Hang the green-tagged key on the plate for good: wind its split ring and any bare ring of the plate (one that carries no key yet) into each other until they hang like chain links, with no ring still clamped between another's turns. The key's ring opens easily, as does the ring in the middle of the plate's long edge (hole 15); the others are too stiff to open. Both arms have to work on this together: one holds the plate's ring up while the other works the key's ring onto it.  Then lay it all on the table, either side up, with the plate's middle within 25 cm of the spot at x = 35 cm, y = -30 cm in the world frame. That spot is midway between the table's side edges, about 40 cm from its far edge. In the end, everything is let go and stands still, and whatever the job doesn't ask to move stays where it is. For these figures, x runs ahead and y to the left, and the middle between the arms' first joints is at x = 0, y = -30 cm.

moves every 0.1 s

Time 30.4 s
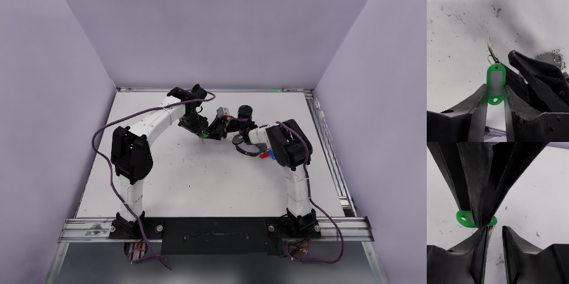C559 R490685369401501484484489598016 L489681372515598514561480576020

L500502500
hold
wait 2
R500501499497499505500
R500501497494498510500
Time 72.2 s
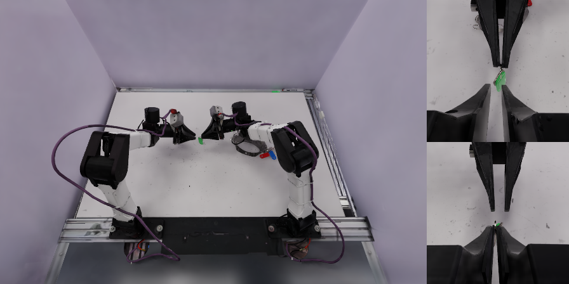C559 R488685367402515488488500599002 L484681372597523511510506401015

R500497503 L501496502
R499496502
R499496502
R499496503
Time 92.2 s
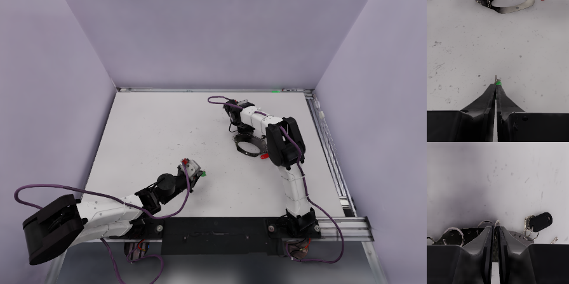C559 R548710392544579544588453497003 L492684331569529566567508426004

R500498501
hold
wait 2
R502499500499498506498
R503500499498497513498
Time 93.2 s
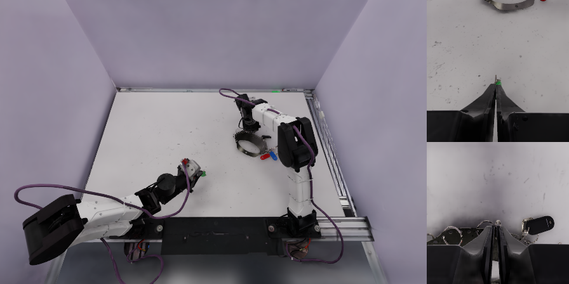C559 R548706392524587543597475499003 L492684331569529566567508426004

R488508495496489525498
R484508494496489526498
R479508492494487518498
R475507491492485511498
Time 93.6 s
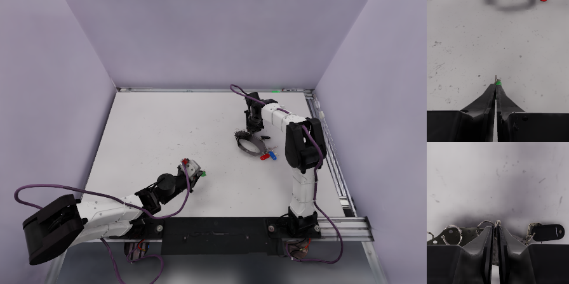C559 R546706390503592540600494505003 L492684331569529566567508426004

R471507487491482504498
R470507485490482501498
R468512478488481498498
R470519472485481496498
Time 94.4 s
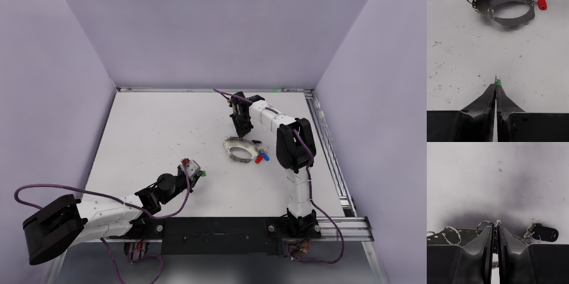C559 R531703380495596526594496533003 L492684331569529566567508426004

R480518463484482494498
R482518466484482494498
R489518472486486495498
R493517474487487495498
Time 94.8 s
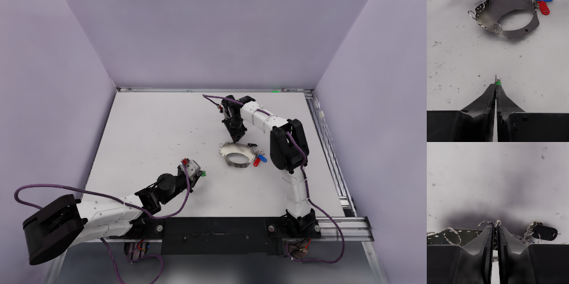C559 R525703374494598518589497545003 L492684331569529566567508426004

R495517476487488496498
R494517477488488496498
R495517479489490496498
R495517480489490496498
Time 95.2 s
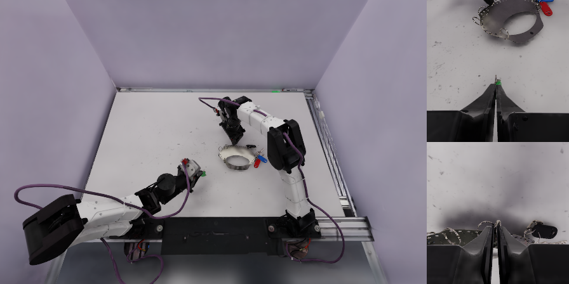C559 R523703370496599513586497551003 L492684331569529566567508426004

R496516481490490496498
R496516482490490496498
R496516480489490496498
R496516480489490496498
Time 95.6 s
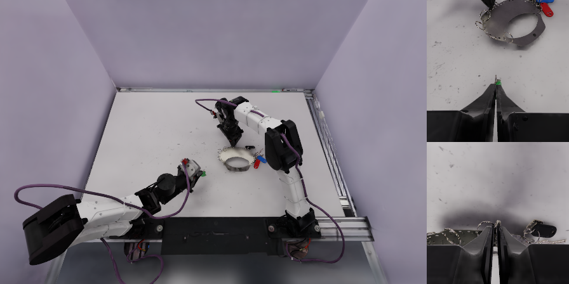C559 R522703368497600509583497556003 L492684331569529566567508426004

R497516482490492497498
R499516484491493497498
R501516487492495498498
R501516489493495498498
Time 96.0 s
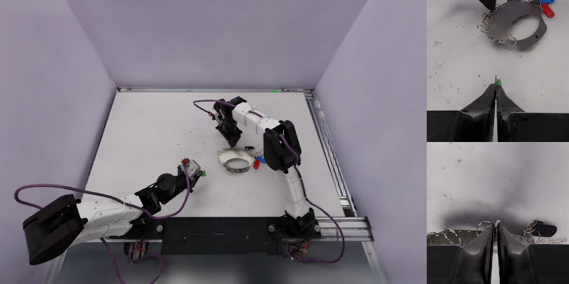C559 R521703366497600507581498558003 L492684331569529566567508426004

R501516489493496498498
R501516489493496498498
R501515490494496498498
R501510492495497498498
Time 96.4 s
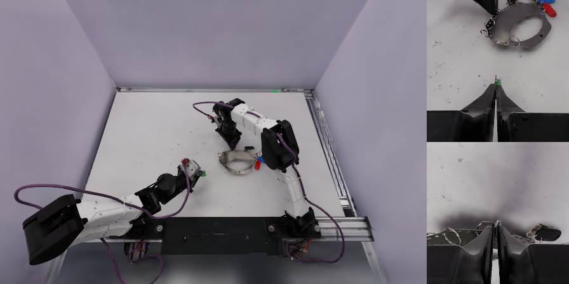C559 R521707364498600503580499561003 L492684331569529566567508426004

R501505495497498499498
R501501497
hold
hold
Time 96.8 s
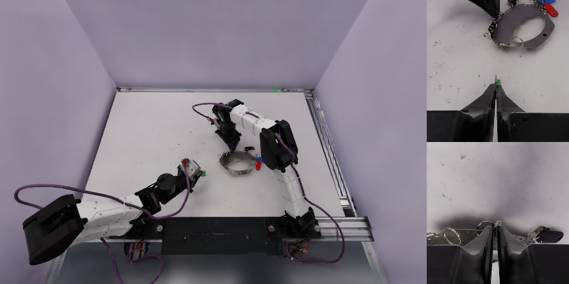C559 R521707363499600501578500562003 L492684331569529566567508426004

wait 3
R495500498501494501498
R490500496502487503498
R485500494503480504498
R482499493504477506498
R481496495505476507498
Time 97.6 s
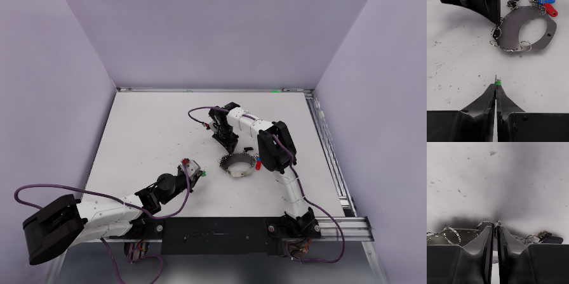C559 R519708359499600498567502574003 L492684331569529566567508426004

R480495496506476509498
R479495498507475510498
R479495498507476510498
R481495501507481509498
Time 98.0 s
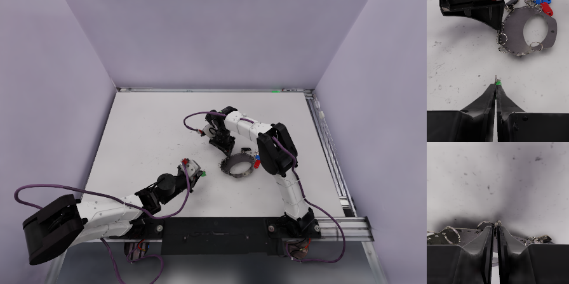C559 R517708355495600499550504587003 L492684331569529566567508426004

R482496502507483509498
R484496502506484509498
R484497501506484509498
R483497501506481510498
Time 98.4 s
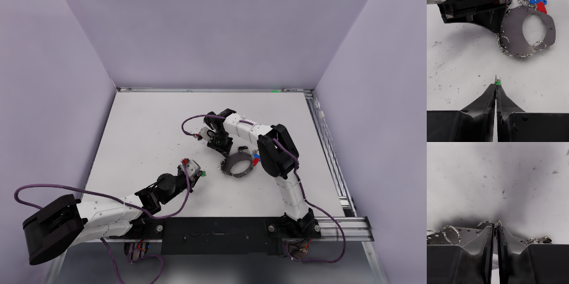C559 R515708354492600500537503593003 L492684331569529566567508426004

R483498500506478510498
R484499501507483513498
R486500502507488516498
R487500504506493514498
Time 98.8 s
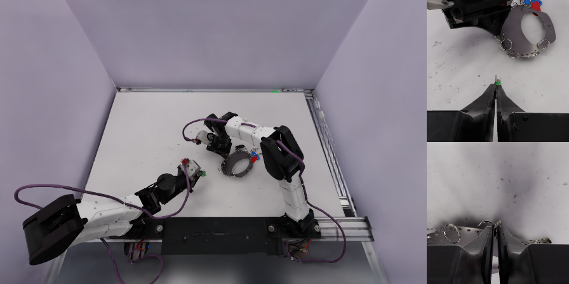C559 R514708352485599501523502597003 L492684331569529566567508426004

R488500505504496511498
R488500507503498509498
R491500506503499507498
R493500505503499506498
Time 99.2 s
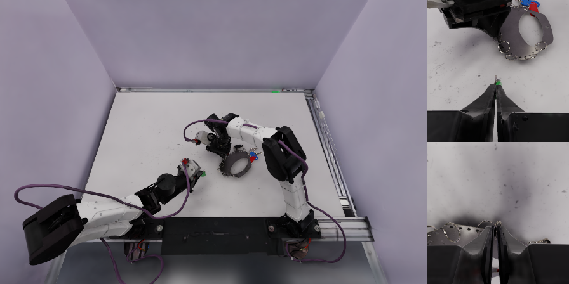C559 R512708353480598502520502598003 L492684331569529566567508426004

R494501504502499505498
R495501504502499504498
R496501504501500503498
R498501502
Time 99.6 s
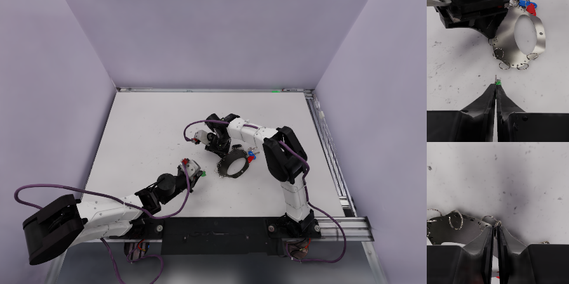C559 R510708354476597504519501598003 L492684331569529566567508426004

hold
R502501500
R503501500
R503501500
R503501500
R503501500
R503501500
R503501500
R503501499
R501501501498506496498
R499501502497511494498
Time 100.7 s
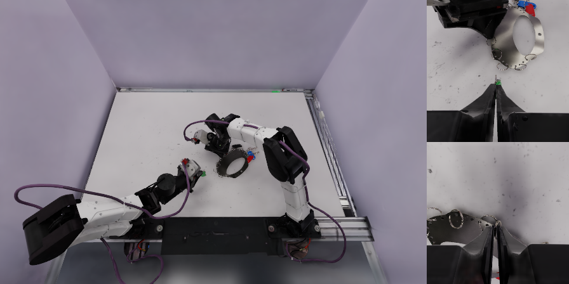C559 R510708354475597504520501598003 L492684331569529566567508426004

R499501505495516491498
R499501505495520489498
R501501504494521487498
R503502501493522486498
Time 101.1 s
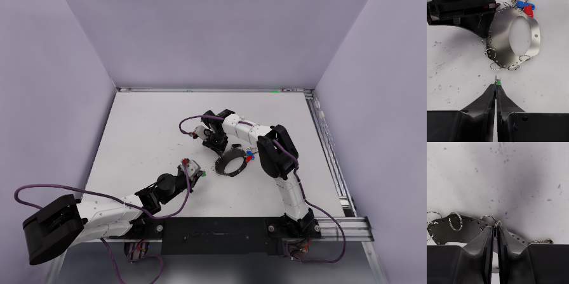C559 R508708356481598503533504594003 L492684331569529566567508426004

R505502500493522485498
R506502499493523485498
R507502497493523485498
R507502497493523484498
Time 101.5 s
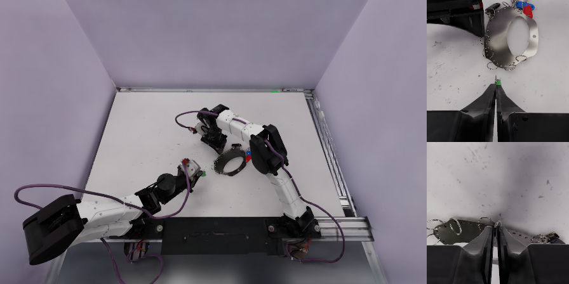C559 R507708359493600499554505584003 L492684331569529566567508426004

R507502496492522484498
R508502497492522484498
R508501495494517487498
R509501493496512490498
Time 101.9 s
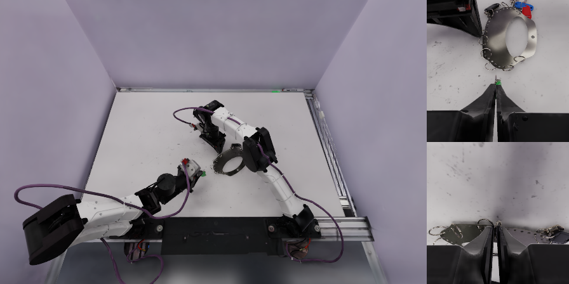C559 R506709360502600494567503575003 L492684331569529566567508426004

R509501492497507493498
R508501494498504494498
R507500495499503495498
R507501496499502495498
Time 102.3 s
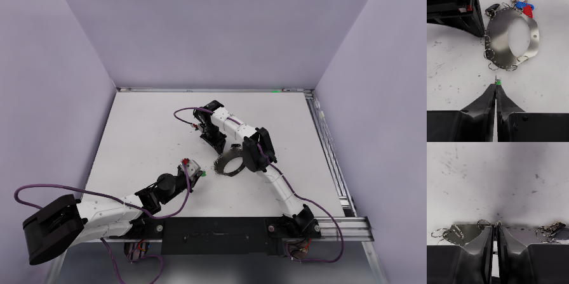C559 R507709359504600492570502571003 L492684331569529566567508426004

R506500497499501496498
R504500497499501497498
R502500499
hold
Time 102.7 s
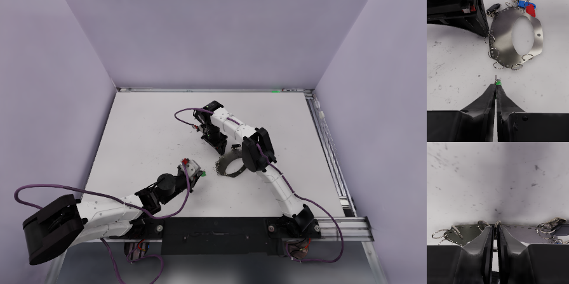C559 R509709358508599490571501570003 L492684331569529566567508426004

R498500502
R497500502
R497500502
R497500502
R497500502
R497500502
R497499502
R497500502
R498500502501499501514
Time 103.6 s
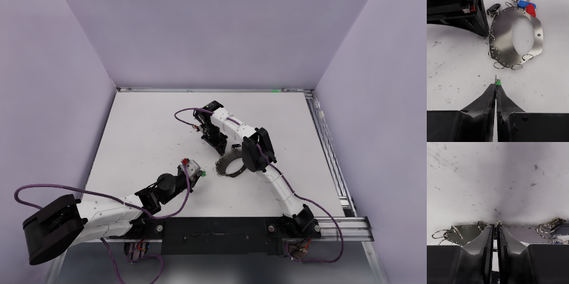C559 R509709358508599490572501570003 L492684331569529566567508426004

R498500502501499501506
R498500502501499501505
hold
hold
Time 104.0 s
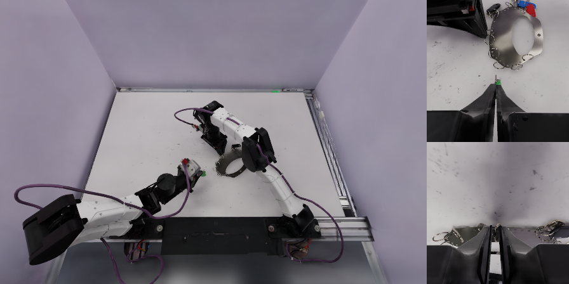C559 R508709359507599492571501570007 L492684331569529566567508426004

R501498499
R501498499
R505499501
R509499503499500499500
R508498502504500504500
R508497500509500509500
R506493500515500514500
R497485506521500520500
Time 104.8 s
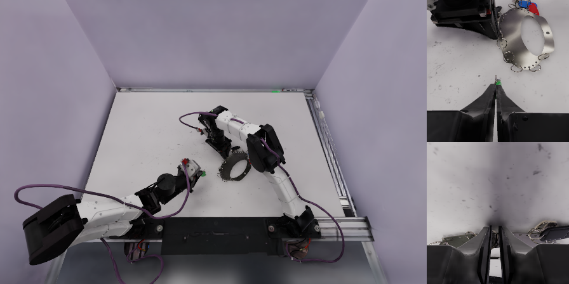C559 R514712355505600494572500570007 L492684331569529566567508426004

R489485514524500523500
R486486516525500524500
R486487516524500524500
R487488515524499524500
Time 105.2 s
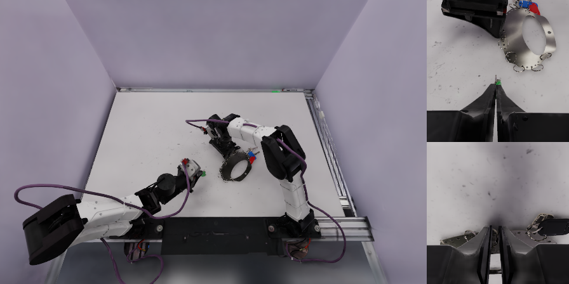C559 R514711354492599511572498569007 L492684331569529566567508426004

R487486515524499524500
R488486514524499524500
R488487513524499524500
R489487513524499524500
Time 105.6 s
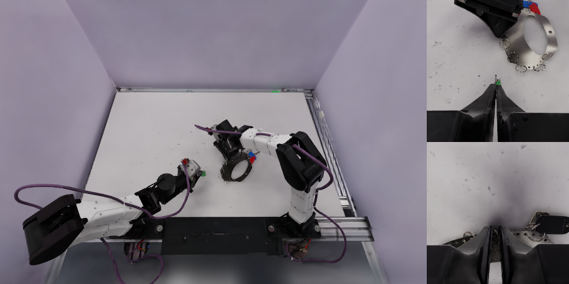C559 R514710354473591531573498569007 L492684331569529566567508426004

R489488512524499524500
R489489512524498524500
R489489511523498523500
R490490510523498523500
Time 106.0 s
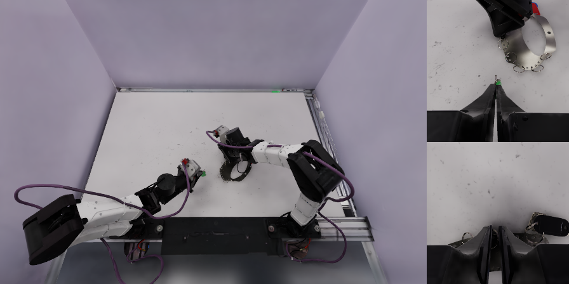C559 R513709356457576548573498568008 L492684331569529566567508426004

R492491508522498522500
R493491506522499521500
R495492504521499520500
R496493502520499520500
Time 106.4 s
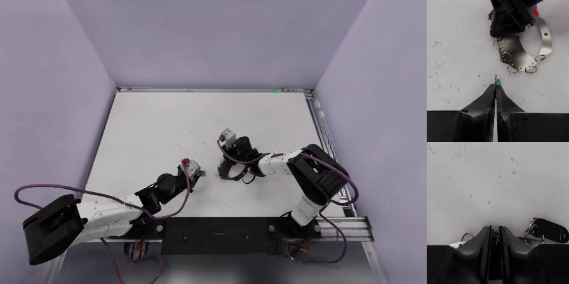C559 R512708357446559560573497568008 L492684331569529566567508426004

R497493501520499520500
R497494501520499521500
R498494500514499516500
R499495498508499510500
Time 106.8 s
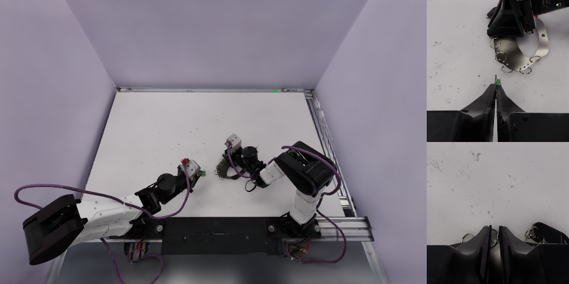C559 R511707359438535570573496568008 L492684331569529566567508426004

R501496496503499505500
R501497496501499504500
R501497496500499503500
R501497496500499503500
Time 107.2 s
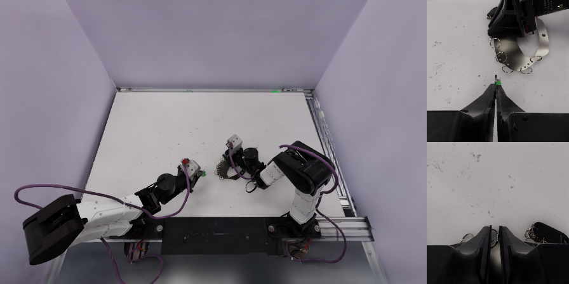C559 R511707359437533570573496568008 L492684331569529566567508426004

R500498497500499503500
R500498498
R499498499
R499498500
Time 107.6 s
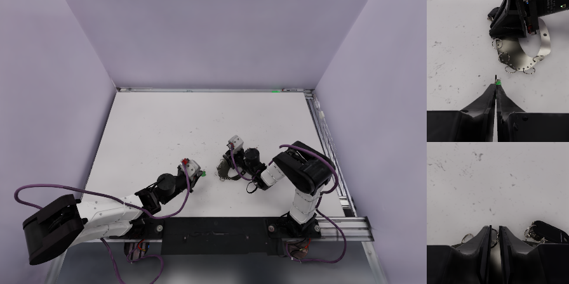C559 R511707358436532570573498568008 L492684331569529566567508426004

R499498500
R499498500
R499498501
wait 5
R499499500497500503500
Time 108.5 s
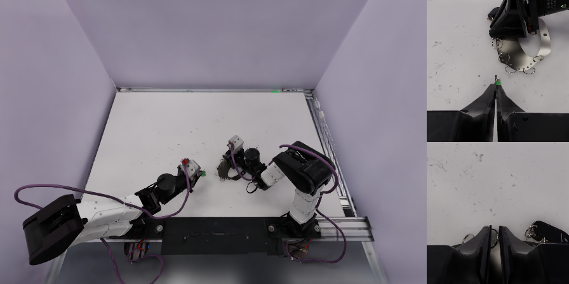C559 R511707358436532570573498568008 L492684331569529566567508426004

R499499498494499506500
R500499497490499508500
R500499496488499509500
R499500495487499510500
